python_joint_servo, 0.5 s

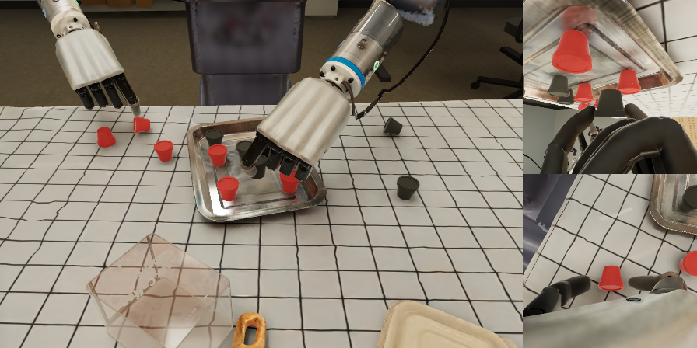R joints 31 -73 -7 -101 -82 55 -10, 277 -190 50, -22 48 -85, 91 42 0, 38, tips 0 94 120, -10 128 143, -23 81 103, -33 82 79, -50 83 72. L joints -60 -95 -14 -63 79 27 -14, 452 29 60, -33 -72 -61, 91 -41 -1, 29, tips 15 93 117, 37 118 140, 35 78 87, 45 82 71, 57 85 57. Camera 863 31 362, -79 1 -62, 0 100 1
right.servo_j([0.542, -1.272, -0.131, -1.758, -1.430, 0.959, -0.178])
right.gripper.move(0.038)
right.move_thumb(0.000, 0.094, 0.120)
right.move_index(-0.010, 0.128, 0.143)
right.move_middle(-0.023, 0.081, 0.103)
right.move_ring(-0.033, 0.082, 0.079)
right.move_little(-0.050, 0.083, 0.072)
left.servo_j([-1.041, -1.655, -0.253, -1.098, 1.383, 0.477, -0.244])
left.gripper.move(0.029)
left.move_thumb(0.015, 0.093, 0.117)
left.move_index(0.037, 0.118, 0.140)
left.move_middle(0.035, 0.078, 0.087)
left.move_ring(0.045, 0.082, 0.071)
left.move_little(0.057, 0.085, 0.057)

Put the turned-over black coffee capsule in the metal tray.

right.servo_j([0.517, -1.399, -0.129, -1.609, -1.434, 0.967, -0.155])
right.gripper.move(0.043)
left.servo_j([-1.043, -1.773, -0.194, -0.910, 1.517, 0.534, -0.407])
left.gripper.move(0.013)
left.move_thumb(0.016, 0.093, 0.117)
